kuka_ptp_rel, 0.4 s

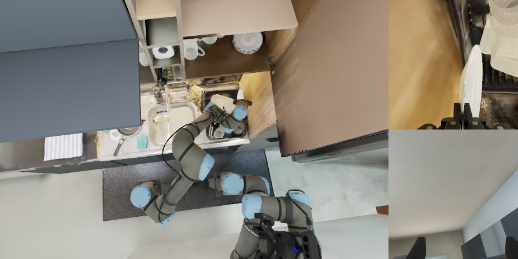R joints -103 -34 -102 37 143 91, -119 -154 1050, 28 74 61, 96 -22 -18, 88. L joints -137 -142 -73 -16 99 149, 547 -458 263, 53 -33 -78, 28 94 -21, 5. Camera 43 -47 1572, 25 -3 -97, -12 -99 0

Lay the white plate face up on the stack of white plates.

R: GRIP(87.3)
L: GRIP(0.1)
